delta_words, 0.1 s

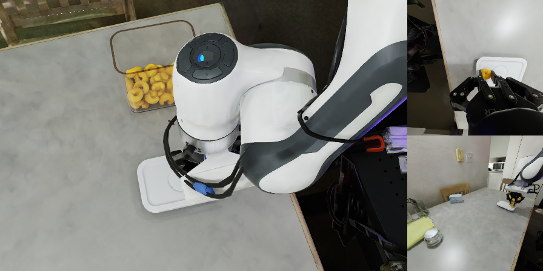R 11 754 304, 2 100 1, -97 2 -25, 31. Camera 819, 0 90 44, 100 0 0

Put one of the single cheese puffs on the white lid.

R left 4 down 6 near 2 cw 1 tipleft 1 close 1
